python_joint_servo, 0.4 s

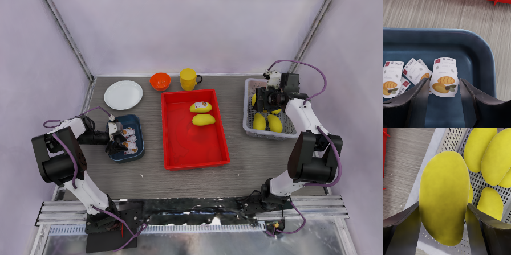R joints -15 86 65 -27 -18 -13, 384 -355 162, 68 14 -71, 13 -99 -7, 54. L joints 15 105 62 -56 57 101, 309 262 70, 14 -83 -54, -99 -17 0, 41. Camera -162 21 923, 52 -6 -85, -11 -99 0
right.servo_j([-0.255, 1.501, 1.133, -0.477, -0.308, -0.225])
right.gripper.move(0.054)
left.servo_j([0.268, 1.833, 1.091, -0.976, 0.996, 1.754])
left.gripper.move(0.041)

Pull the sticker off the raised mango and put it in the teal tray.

right.servo_j([-0.308, 1.493, 0.944, -0.380, -0.032, -0.027])
right.gripper.move(0.014)
left.servo_j([0.276, 1.868, 1.090, -0.955, 0.994, 1.767])
left.gripper.move(0.000)
